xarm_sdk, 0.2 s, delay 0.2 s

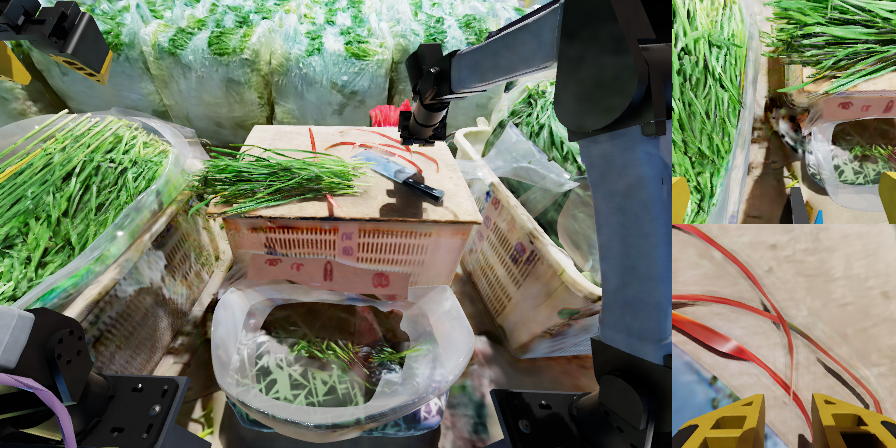R 568 -175 78, 63 -7 -77, -10 -100 0, 19. L 279 346 306, 45 -2 -89, -1 -100 2, 93. Camera -73 -1 404, 72 2 -69, 4 -100 0
right.set_servo_cartesian([568.4, -174.6, 78.3, 179.6, -39.5, -5.4])
right.set_gripper_position(176)
left.set_servo_cartesian([279.3, 345.7, 305.9, 179.0, -26.9, -0.1])
left.set_gripper_position(850)

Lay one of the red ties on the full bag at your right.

right.set_servo_cartesian([573.7, -174.3, 81.9, 179.2, -41.0, -5.7])
right.set_gripper_position(165)
